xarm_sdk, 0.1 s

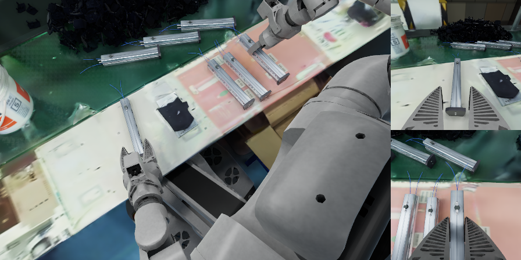R 151 -519 77, 36 -8 -93, -23 -97 -1, 33. L 213 47 93, 74 -38 -56, -46 -89 0, 63. Base. Camera -76 102 834, 23 -28 -93, -77 -64 0
right.set_servo_cartesian([151.3, -519.2, 77.4, -179.7, -21.5, -13.6])
right.set_gripper_position(234)
left.set_servo_cartesian([213.3, 47.0, 93.2, -179.8, -55.9, -27.7])
left.set_gripper_position(447)
base.move(0.0, 0.0, 0.0)

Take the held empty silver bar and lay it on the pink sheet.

right.set_servo_cartesian([149.7, -517.1, 72.9, -179.5, -21.2, -13.4])
right.set_gripper_position(0)
left.set_servo_cartesian([213.1, 46.8, 93.1, -179.8, -55.9, -27.7])
left.set_gripper_position(458)
